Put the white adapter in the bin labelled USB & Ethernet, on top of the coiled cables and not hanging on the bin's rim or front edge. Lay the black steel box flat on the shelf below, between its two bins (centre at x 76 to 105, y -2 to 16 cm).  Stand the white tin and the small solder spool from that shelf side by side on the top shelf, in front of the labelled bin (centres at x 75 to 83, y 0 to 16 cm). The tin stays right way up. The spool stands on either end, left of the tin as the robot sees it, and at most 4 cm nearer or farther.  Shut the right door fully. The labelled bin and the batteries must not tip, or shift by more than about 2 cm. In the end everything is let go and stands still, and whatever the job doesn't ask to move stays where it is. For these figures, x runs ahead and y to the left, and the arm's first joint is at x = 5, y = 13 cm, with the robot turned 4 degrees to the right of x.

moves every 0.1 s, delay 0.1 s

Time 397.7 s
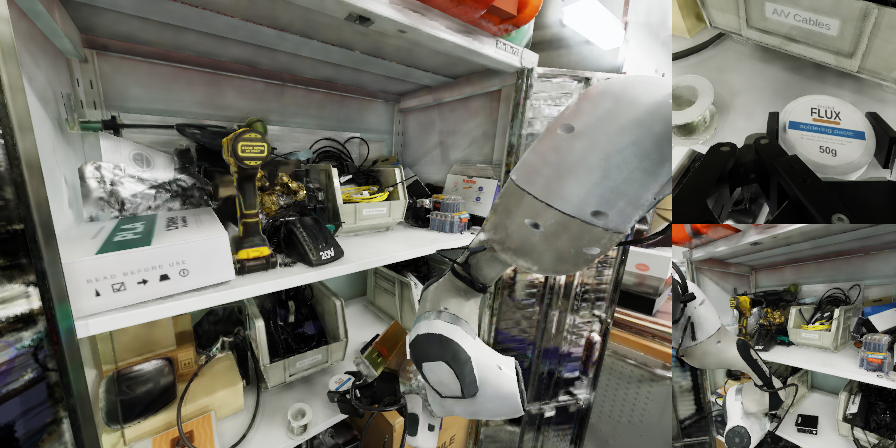C512 R506615375427546550556500583061e581488291

R496491498
R496494497
R496494497
R497494498
R498495499
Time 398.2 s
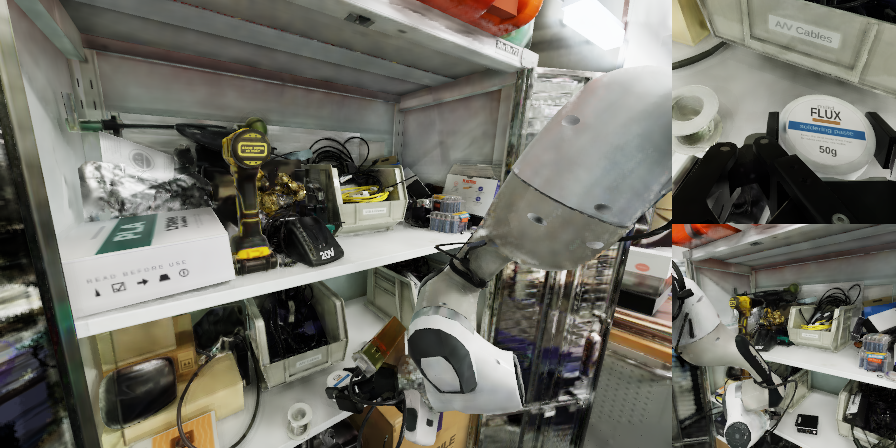C512 R505614375426546549555500583061e581487290

R500496500
R501499501
hold
R502501500
hold
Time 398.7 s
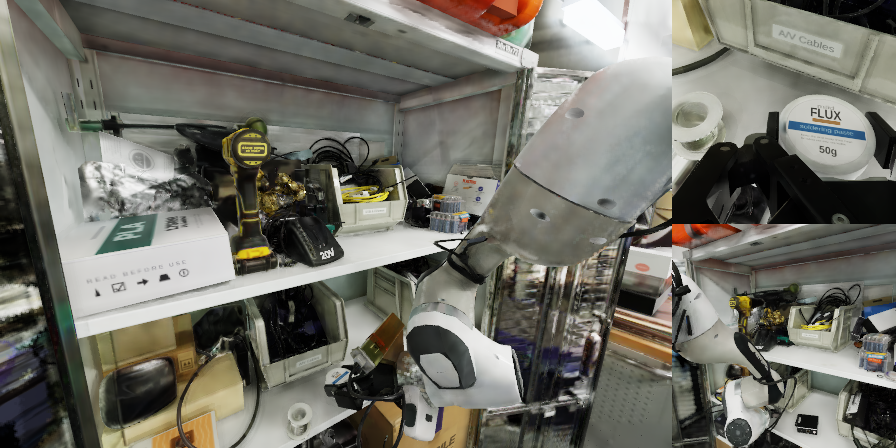C512 R504612375426547548555500584061e581486289

hold
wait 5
R518480496500502500490
R536459492500503500490
R553440487500504500490
R562426484500505501490
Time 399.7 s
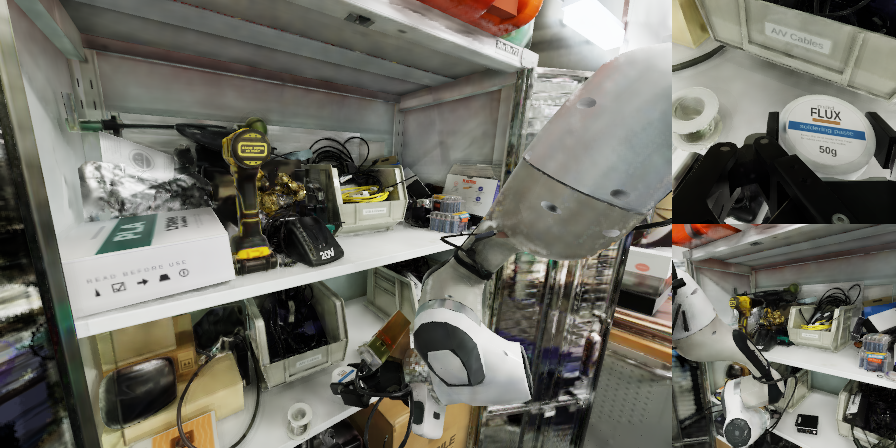C512 R509609374427547549556500583061e584482287

R567420481500505501490
R567420478500505501490
R564420481500506501490
R560421485501506501490
R553419493501506501490
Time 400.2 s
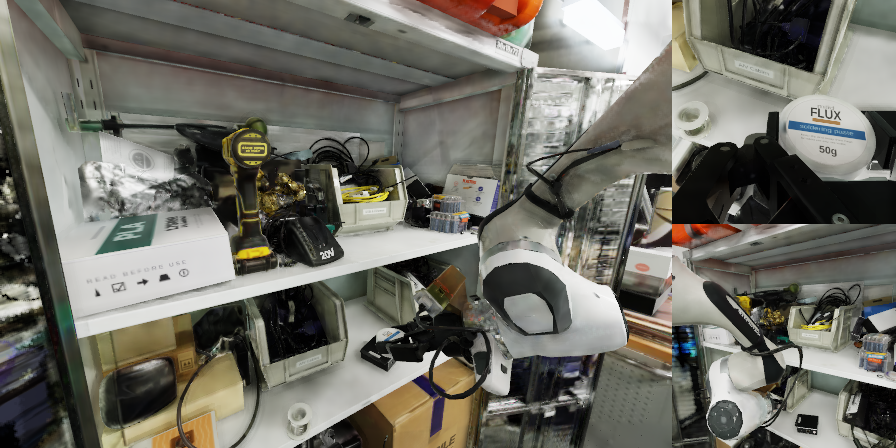C512 R532582371431548554562500579061e600462271

R548417500501507501490
R544415507501507501490
R540414513501508501490
R539415516501508500490
R538416518501508500490
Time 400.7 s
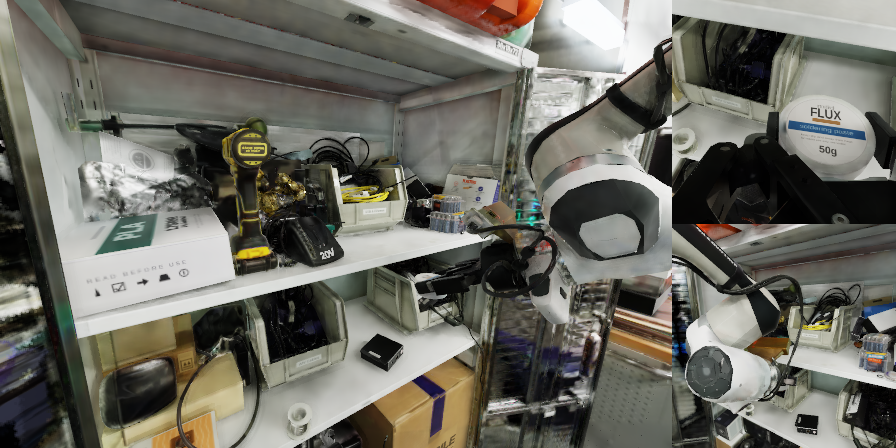C512 R549552374436547560568500573061e615453252

R529425525501507501490
R520434532501507501490
R500457546500506500490
R484478557500504500490
R466501570500503499490
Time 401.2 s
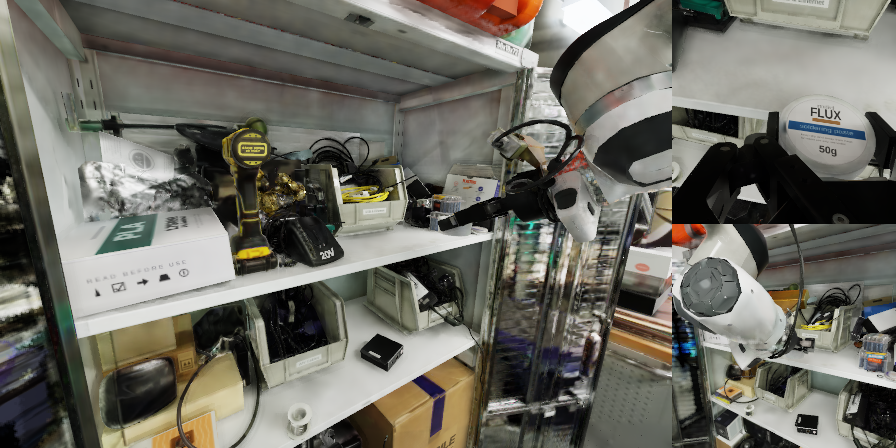C512 R559526382440546565574501568061e622451244

R456519582500502498490
R456535577499502497490
R459543569
R470538552
R480528538
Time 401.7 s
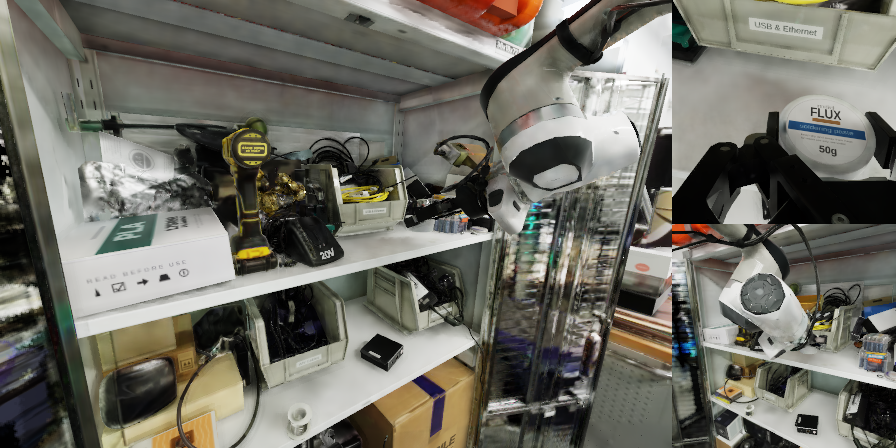C512 R547532401442548565575501566061e610455260

R488515527503500501490
R492506520504500501490
R493501516504499501490
R493500514504499501490
R492499513503499501517
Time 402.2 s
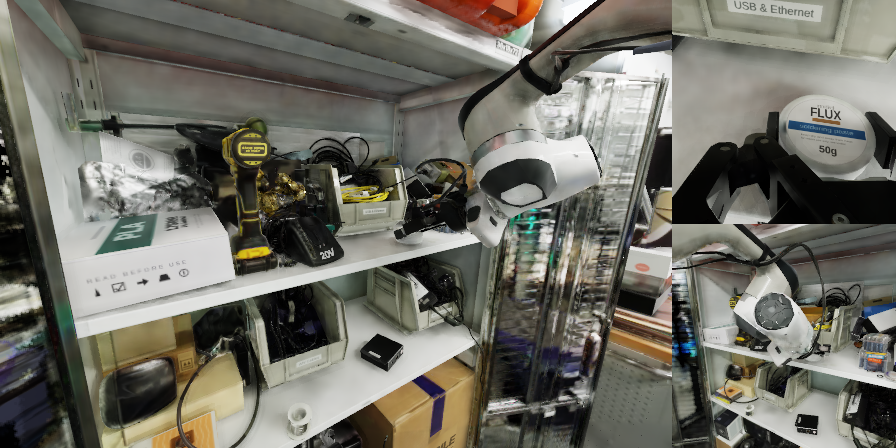C512 R545539406443549566576501565061e604459267

R492499513503499501517
R492499513503498501517
R493500512503499501511
R493502511
R494503511
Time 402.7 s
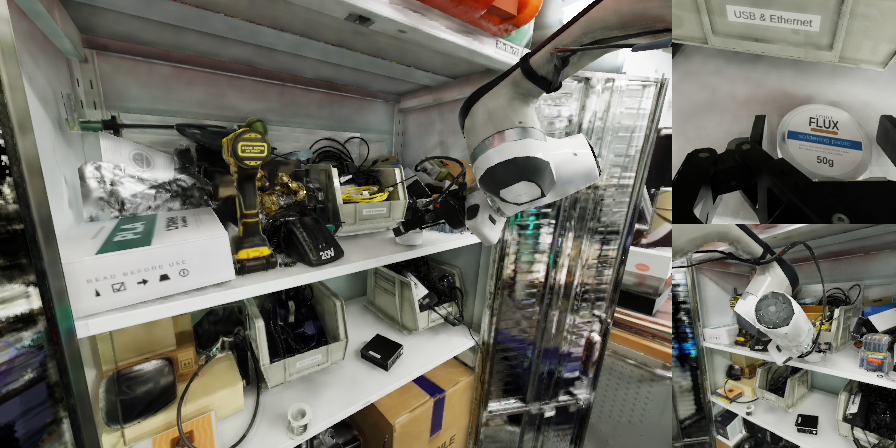C512 R545538407443548566576501565078e604459268

R494503511
R495503510
R496503508
R498502505
R499500502
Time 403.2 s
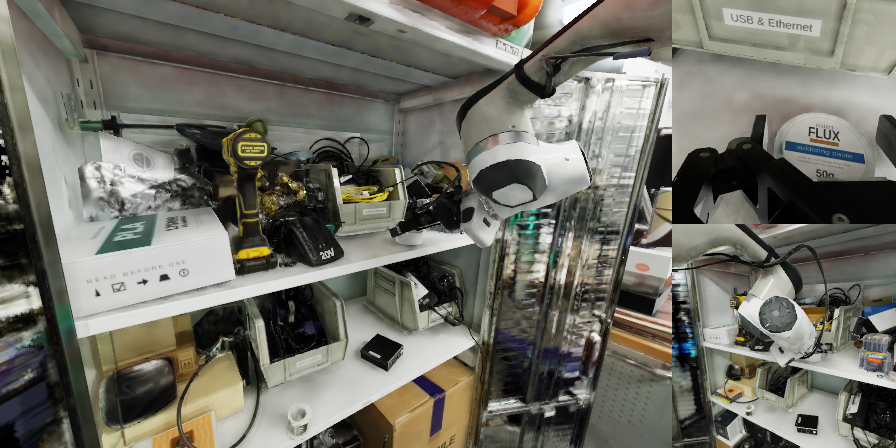C512 R543538409442547567575500566078e603460269

hold
R501498498
R501498498
R501499498
R501499498
R501499498
R501499498
R501499498
R501499498
R501499498
R501499498
R501499498
R501499498
R501500498
R501500497
